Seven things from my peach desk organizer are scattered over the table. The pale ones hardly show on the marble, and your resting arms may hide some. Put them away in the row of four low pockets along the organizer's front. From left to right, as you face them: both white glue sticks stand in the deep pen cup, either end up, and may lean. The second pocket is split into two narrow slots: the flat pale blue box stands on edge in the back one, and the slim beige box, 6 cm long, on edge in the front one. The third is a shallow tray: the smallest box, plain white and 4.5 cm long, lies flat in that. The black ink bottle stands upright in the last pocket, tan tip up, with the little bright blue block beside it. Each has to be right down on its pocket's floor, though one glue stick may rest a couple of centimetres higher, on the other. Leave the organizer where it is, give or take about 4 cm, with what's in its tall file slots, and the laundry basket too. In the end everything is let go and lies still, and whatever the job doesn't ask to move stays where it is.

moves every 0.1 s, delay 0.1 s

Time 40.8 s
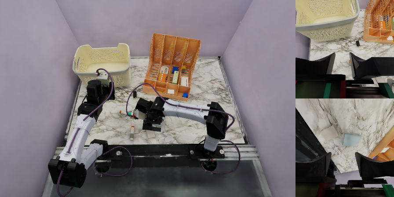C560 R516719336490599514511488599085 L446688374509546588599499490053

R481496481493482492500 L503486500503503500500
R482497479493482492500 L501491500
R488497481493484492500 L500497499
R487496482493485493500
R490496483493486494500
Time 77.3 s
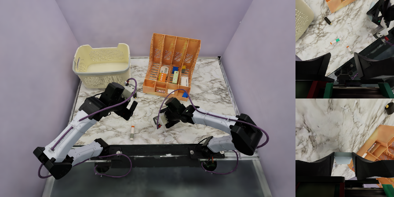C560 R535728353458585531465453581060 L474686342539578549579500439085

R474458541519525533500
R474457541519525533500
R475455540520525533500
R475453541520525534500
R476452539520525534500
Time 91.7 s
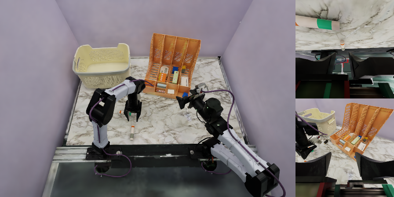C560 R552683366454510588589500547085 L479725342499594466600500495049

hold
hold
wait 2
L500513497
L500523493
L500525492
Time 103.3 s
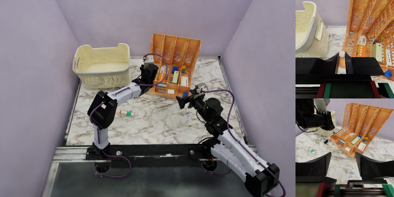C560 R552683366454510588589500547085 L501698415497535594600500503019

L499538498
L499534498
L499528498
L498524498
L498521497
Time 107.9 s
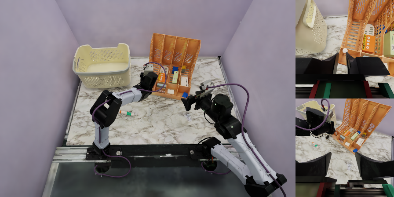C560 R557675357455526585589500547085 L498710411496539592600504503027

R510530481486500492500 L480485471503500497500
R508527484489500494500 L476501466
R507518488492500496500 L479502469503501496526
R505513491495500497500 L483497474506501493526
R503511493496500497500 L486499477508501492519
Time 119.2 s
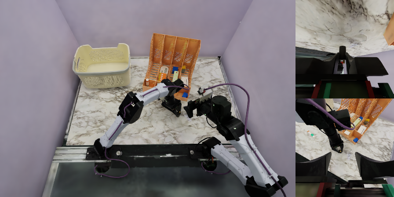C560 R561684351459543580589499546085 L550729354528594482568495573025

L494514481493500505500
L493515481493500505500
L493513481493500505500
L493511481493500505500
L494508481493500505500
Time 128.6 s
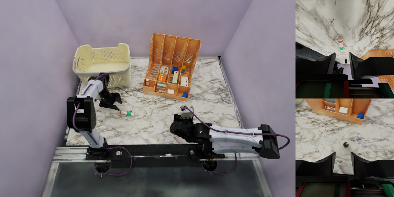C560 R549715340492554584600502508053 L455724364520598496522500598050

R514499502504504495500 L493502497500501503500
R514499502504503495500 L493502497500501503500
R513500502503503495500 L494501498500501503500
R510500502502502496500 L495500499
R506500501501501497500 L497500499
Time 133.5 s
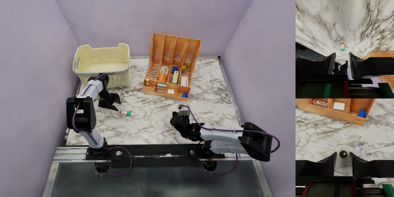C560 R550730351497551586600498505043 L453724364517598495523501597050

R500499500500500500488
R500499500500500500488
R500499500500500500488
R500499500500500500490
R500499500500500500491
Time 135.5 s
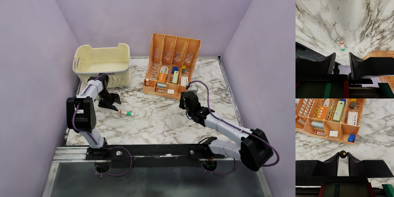C560 R558713373497552585600504501027 L453724364517598495523501597050

R491490517503496504500
R492492516503497504500
R493495516504497504500
R493495516504497504500
R493494517504498505500
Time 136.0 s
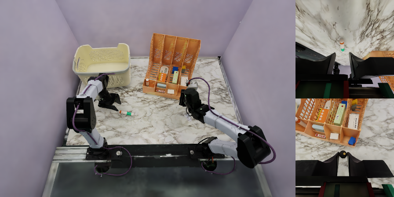C560 R558713377495553585600505502027 L453724364517598495523501597050

R493494515504498504500
R492493513504498504500
R492492511504498504500
R492490510504498504500
R493491509504498503500
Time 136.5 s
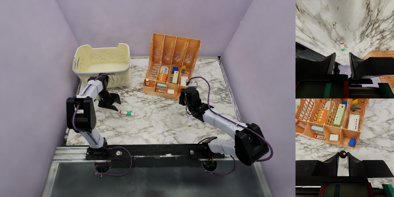C560 R559714379495553585600506503027 L453724364517598495523501597050

R493491509504498503500
R493492508504498503500
R494493507504498503500
R495494505503499502500
R497496503
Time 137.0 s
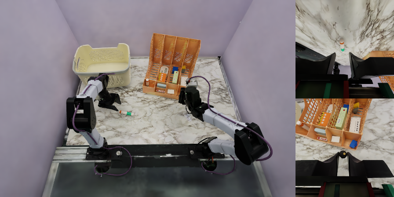C560 R557712381492550586600508504027 L453724364517598495523501597050

R499499501
hold
hold
R500502498
R500501499
R500501499
R501502499
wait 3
R503501508499500500490
R506501518
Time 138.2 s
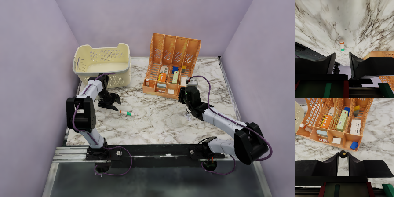C560 R557712382491549587599509505027 L453724364517598495523501597050

R508502527
R508501531501501500490
R504499527
R502498524503499501490
R502497521503499502490
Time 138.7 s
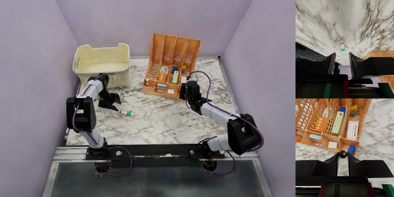C560 R560715390494552585600508502027 L453724364517598495523501597050

R502496519503499502490
R501496516503499502490
R500495513503499502490
R500497511503499501490
R500499511503499501490
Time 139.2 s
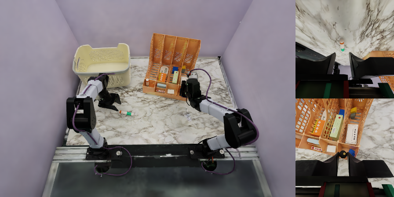C560 R561716395494552585600508502027 L453724364517598495523501597050

R501501511503499501490
R501501510
R500498508
R499496505
R499495504
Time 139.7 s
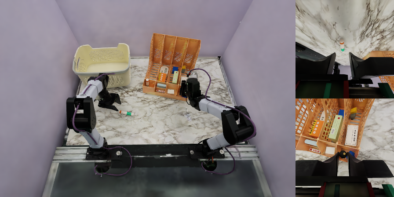C560 R562718397493551586600508503026 L453724364517598495523501597050

R500495503
R500496503
R500497503
R500497502
hold
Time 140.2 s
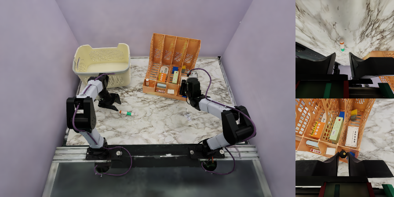C560 R561717398493550587600509503026 L453724364517598495523501597050

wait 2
R500505500
R501511500
R500519500
R501527498
R502527495
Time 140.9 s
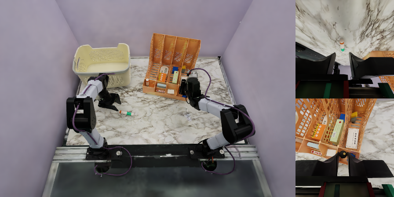C560 R561717400492547588599510504026 L453724364517598495523501597050

R502527493
R502523493
R502522494
R502523492
R502522492
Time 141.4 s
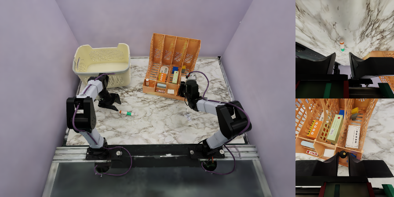C560 R561723400492547588599510504026 L453724364517598495523501597050

R502519492
R502519492
R503520491497500499490
R503520491497500499490
R503518491497500499490
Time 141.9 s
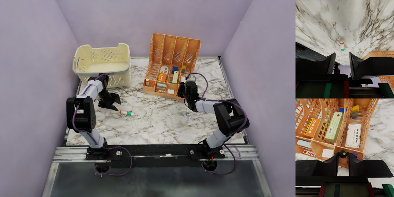C560 R561726400492547588599510504026 L453724364517598495523501597050

R503515491497500499490
R503513491497500499490
R503513490496500499490
R503513490496500499514
R503512491496500499509
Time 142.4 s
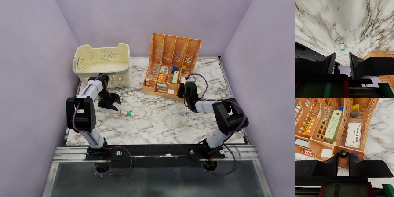C560 R561728400492547588599510504027 L453724364517598495523501597050

R502508494497500499508
R501505496
R501504497
R501503498
R500503498
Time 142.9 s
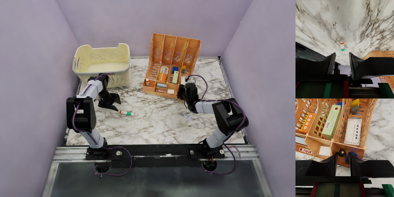C560 R561730399492548587599510504036 L453724364517598495523501597050

R500502499
R500502499
R500502499
R500502499
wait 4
R500492497
R500483495
R501469491
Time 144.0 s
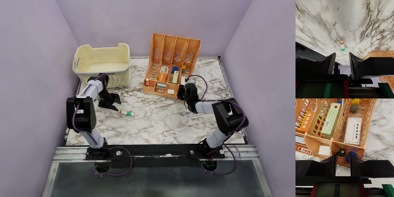C560 R561730398492550586600509503036 L453724364517598495523501597050

R501456488
R501449485503501501500
R500449481504501501500
R500459480503501501540
R500469481501501501540
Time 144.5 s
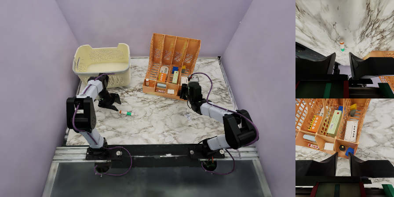C560 R563718392492550586600509504041 L453724364517598495523501597050

R501480488500502501540
R501488494500502501512
R499489499502502501508
R498487502503502502500
R498485504504502502500
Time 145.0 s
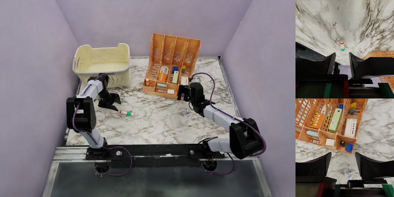C560 R563716387492553585600507505085 L453724364517598495523501597050

R498484504505502502500
R498484505505502502500
R498485505505502502500
R498489505503501502500
R499495503
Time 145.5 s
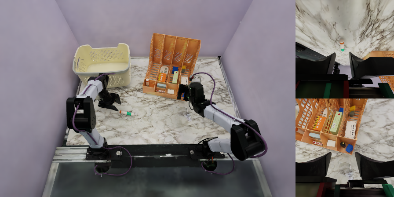C560 R563713387493550586600508503085 L453724364517598495523501597050

R499498502
hold
hold
L500513498
L501524496
L501525497
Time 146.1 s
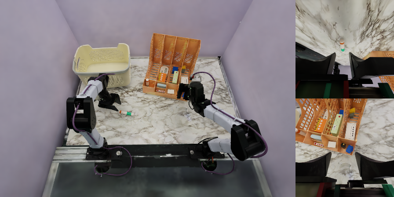C560 R563712388493549587600509503085 L453726363517598495523501597050

L501525501
L502523507
L502525505
L503524504
L503519504
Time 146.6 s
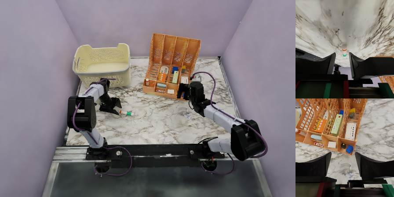C560 R563711388493549587600509503085 L453734361517598494523502597050

L503516505
L503515505
L503515504
L503516503
L503513502
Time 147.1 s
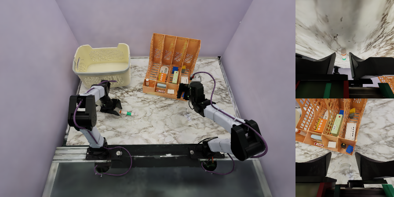C560 R563711388493549587600509503085 L453738361517598495523501597050

L503511502
L504510502
L504508501
L504508500
L503507500
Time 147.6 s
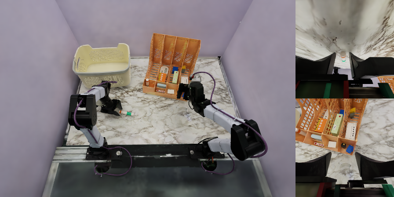C560 R563712388493550587600509503085 L453740362517598496522500597050

L503506500
L503506500
L503506500
L503505500
L502503500
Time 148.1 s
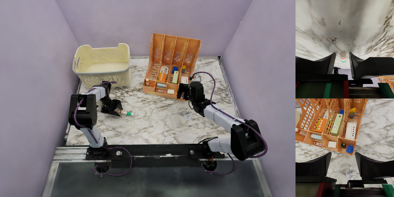C560 R563712388493550587600509503085 L454740362517598496523500597050

L501503500
L500503499
L500503499
L500503498
L500503498
L500503498
L500503498
L500503498
L500503498
L500503498499500500494
L500503498499500500494
L500503498499500501488
L499502498498500501488
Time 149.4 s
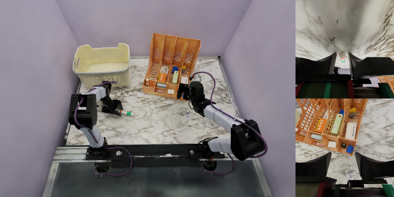C560 R563712388493550587600509503085 L454740362518598496522499597044

L499502497498500501488
L497502498499500501488
L497503498499500502488
L496502498499500502488
L496502497499500502488
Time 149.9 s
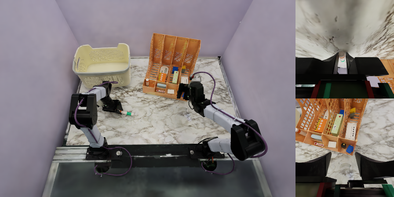C560 R563712388493549587600509503085 L455741362520598496522499598024

L496502497499501502491
L496502497499500502494
L496502497499500502494
L496502497499500502494
L496489497499501503504
L497476498500501503500
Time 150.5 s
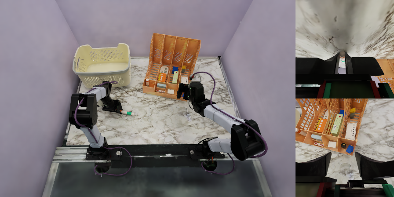C560 R563712388493549587600509503085 L455741362520598497522499598019

L502464501503504506500
L509452506508507509500
L518449515516510510500
L523451519521512511500
L524457520523512512500
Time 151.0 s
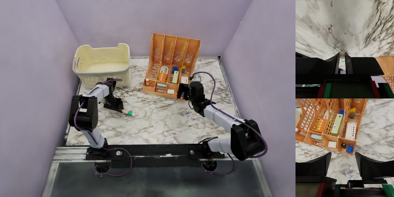C560 R563712388493549587600509503085 L458734362509600499532498595019

L523460521523512513500
L523459525524512513500
L523456529527512512500
L523455531528512512500
L523454531528512512500
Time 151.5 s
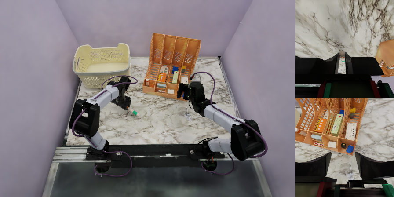C560 R563712388493549587600509503085 L468727365492598517553490584019

L524453534529512511500
L525451535530513511500
L525452534530514511500
L526451534530514511500
L527451534530515511500
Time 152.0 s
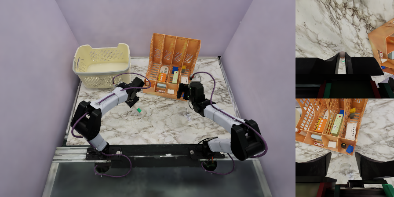C560 R563712388493549587600509503085 L477720370481588542571483569019

L527450535530515511500
L528452534529515511500
L529454534529515511500
L530453534529515511500
L531452534529515511500
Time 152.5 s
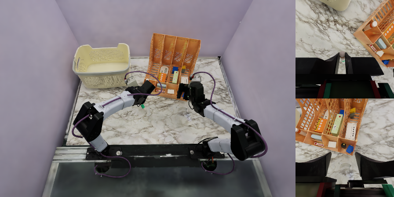C560 R563712388493549587600509503085 L487713376479571567587482546019

L530450533529515511500
L530450531529514512500
L529451529528514512500
L529452527527514513500
L528453526527515512500
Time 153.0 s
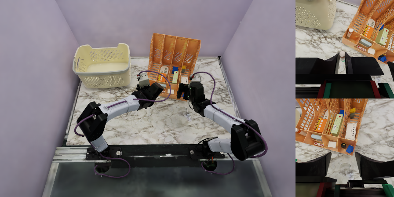C560 R563712388493549587600509503085 L498705384485548586597490522019

L529450525527515511500
L525452522524512508500
L522453519522510505500
L515458514517506501500
L508464510513503498500
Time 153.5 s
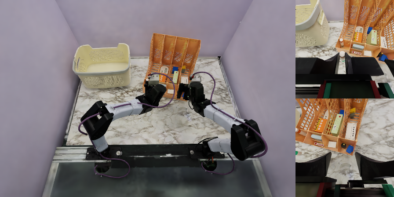C560 R563712388493549587600509503085 L506699390495528596600504504019

L505468508509501496500
L504472506508501495500
L503475505506501495500
L503475505506501494500
L503478504505500494500
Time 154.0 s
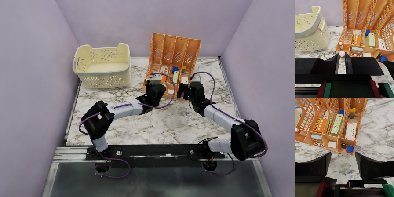C560 R563712388493549587600509503085 L507696391497523597600507502019

L502480503505500494500
L501482502504500495500
L501484502503500496500
L500487501502500497500
L500491500
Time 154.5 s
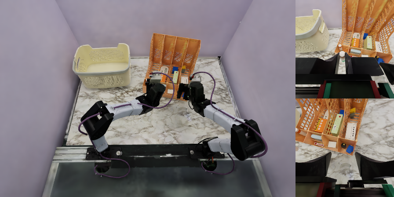C560 R563712388493549587600509503085 L508692392498519598600503502019

L501495500
L501498500
hold
hold
hold
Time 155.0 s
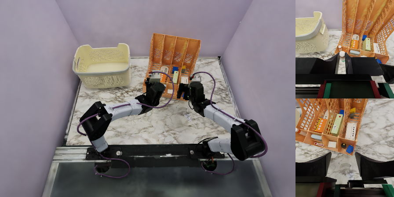C560 R563712388493549587600509503085 L508690392498518598600501502019

L501502500
L500502500
hold
L500503500
L500503499
L501503499
L499497510
L498492521
L497490533
L495495541498499502500
L496510540496500505500
L498519537495501507500
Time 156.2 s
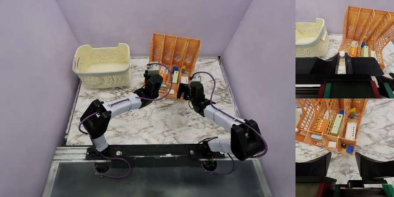C560 R563712388493549587600509503085 L507681401496514599600495505019

L500526527495503507500
L501528521496503506500
L502524512497503504500
L504518508498503503500
L503511506
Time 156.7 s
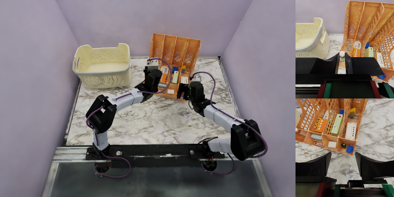C560 R563712388493549587600509503085 L506687409496518598600500504019

L502509505
L502509505
L501509505
L501515504
L500519503
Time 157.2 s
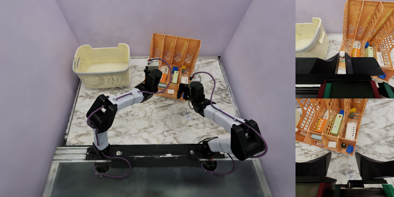C560 R563712388493549587600509503085 L507688410497518598600501503019

L500524501
L499529499
L498537498
L498542498
L498542498
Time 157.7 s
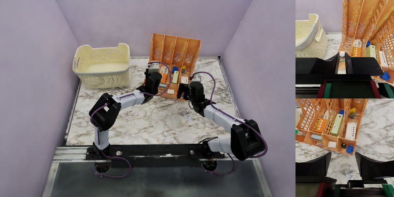C560 R563712388493549587600509503085 L507695411497518598600501502019

L498538498
L498528498
L498522498
L498518499
L498518498
